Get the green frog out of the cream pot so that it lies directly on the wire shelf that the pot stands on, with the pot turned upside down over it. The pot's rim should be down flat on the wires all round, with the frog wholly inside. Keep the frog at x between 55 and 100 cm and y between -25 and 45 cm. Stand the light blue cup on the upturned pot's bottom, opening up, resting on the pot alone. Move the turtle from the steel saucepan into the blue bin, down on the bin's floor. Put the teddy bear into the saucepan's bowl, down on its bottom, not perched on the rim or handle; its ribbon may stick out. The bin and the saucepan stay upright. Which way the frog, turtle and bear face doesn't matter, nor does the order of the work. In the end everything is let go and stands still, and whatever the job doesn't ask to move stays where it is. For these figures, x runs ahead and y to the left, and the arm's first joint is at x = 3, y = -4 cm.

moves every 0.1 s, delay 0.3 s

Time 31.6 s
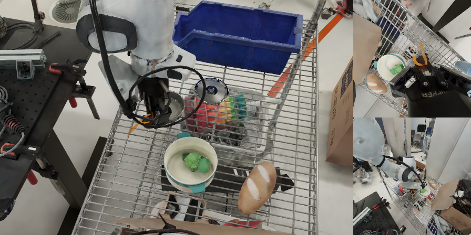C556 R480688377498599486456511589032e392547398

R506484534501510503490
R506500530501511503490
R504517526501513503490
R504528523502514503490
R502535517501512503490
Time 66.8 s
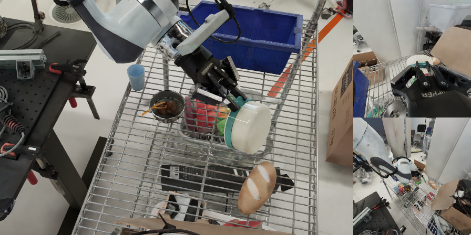C556 R530670375572543446441497419025e403562419

R479522520510499509490
R471528525512499512490
R464535529514500514490
R458542531515500516490
R457548532515500517490
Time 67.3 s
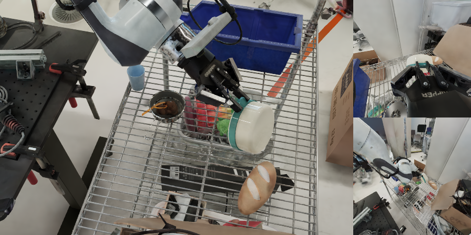C556 R531672377572545448443497418025e404565420

R458550529514500516490
R464547524512500515490
R470543520512500514490
R476539516511500513490
R481534512510500511490
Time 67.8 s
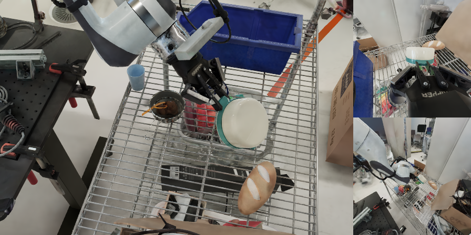C556 R520684385563564456443499418026e404564419

R484529509508500510490
R488520507506500507490
R490517507505500506490
R491515506505500505490
R491514506505500505490
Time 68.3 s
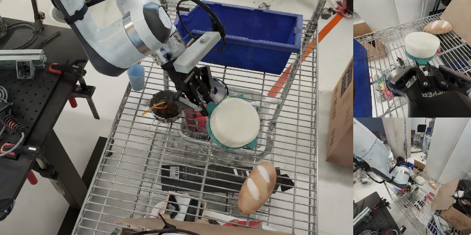C556 R514696389553576462443499418026e406567417

R491514506505499504490
R492514506505499504490
R492513506505500504490
R493514507505500504490
R494511506504500503490
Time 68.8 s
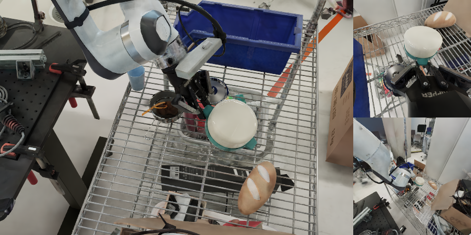C556 R512701390549580465443498418025e407569415

R495509505503500502490
R496506505503500502490
R496504505
R497504505
R497503505
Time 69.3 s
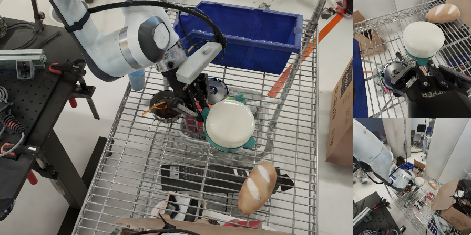C556 R511704390547582467443499418025e407570412

R497502504
R497501503501500500517
R498500502500500500517
R498500502500500500517
R498499501500500500510
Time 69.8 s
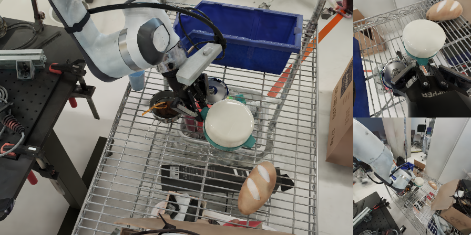C556 R511705391546583468443500418025e408570411

R499498499
R499498498
R500498498
R500498498
R500498498
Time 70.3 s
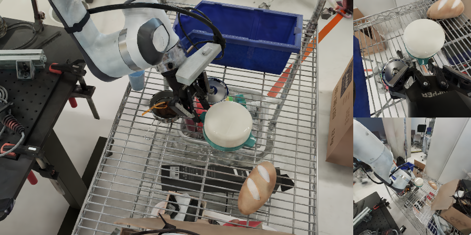C556 R511705392545583469443500418042e408570411

R500498498
R500498498
R500498499
R500498500
R500498501
R500498501
R500498501
R500498501
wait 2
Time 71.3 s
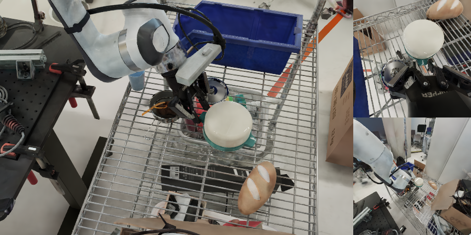C556 R511705391545583469443500418042e408570411

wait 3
R499493501
R499485500
R495465503501500501500
R490447506501500503500
R478450512503500506509
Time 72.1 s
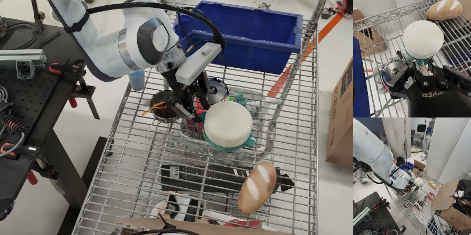C556 R511704391546583469443500418042e407569411

R465459516503500508509
R454472518503500510506
R448484520503500511508
R447490521503500511509
R448492521503500511508
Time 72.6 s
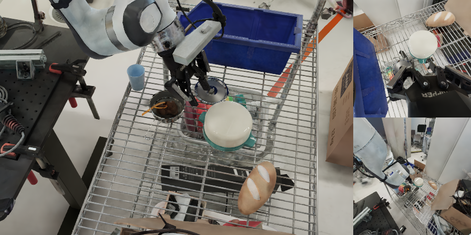C556 R508689396545585472444503417052e401557408

R462494512502501508500
R463492511502501508509
R462492512502500508509
R458491516503500509509
R467492511502500508500
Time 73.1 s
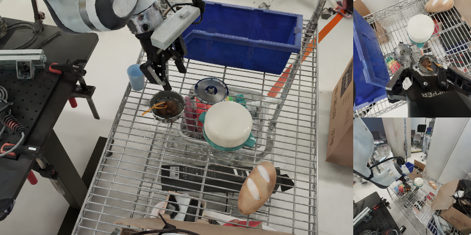C556 R492686405537590478444502417060e392546407

R466491512502500508500
R464491513502500508500
R461491515502500508500
R468492510501500507500
R471492508501500507509
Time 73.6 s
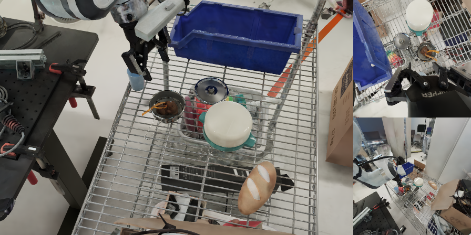C556 R480684413530594482443503418069e386540406

R475492506501500506509
R478493505501499506506
R481494504500499506500
R484495502500499505500
R487495501500500504500
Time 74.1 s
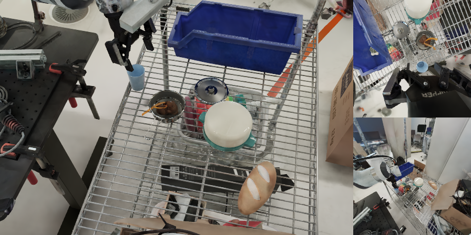C556 R469682419525596486443502418079e381535406

R489496501500500504500
R490496500500500504500
R491496500500499504500
R491496500500499504500
R494496499500499503500
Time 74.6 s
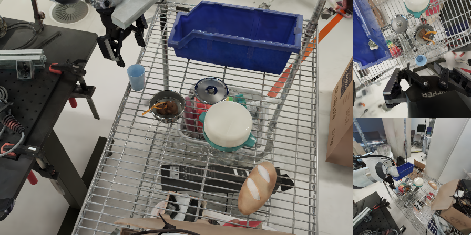C556 R463681421522597487443502418078e378533406

R496497497499500503500
R498497496
R500497496
R500497496
R500498496
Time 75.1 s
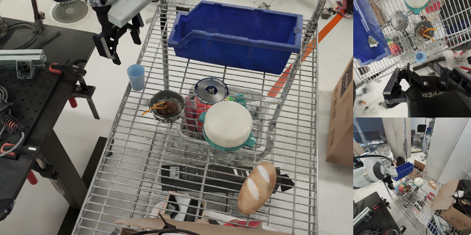C556 R461680423520597488443502418078e376532406

R501498497
R502498498
R502499499
R503500500
R503501500
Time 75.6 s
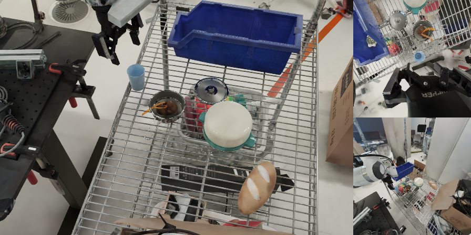C556 R460680422518597487443500418078e376532405

R503501500
R502501501
R501502501
R501502501
R501502501
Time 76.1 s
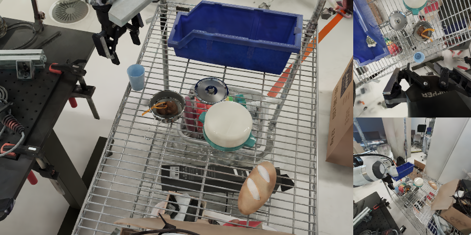C556 R461679421518597487443500418078e375532405

R501502501
R501502501
R500502501
R500502501
R500502501
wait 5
R504514498
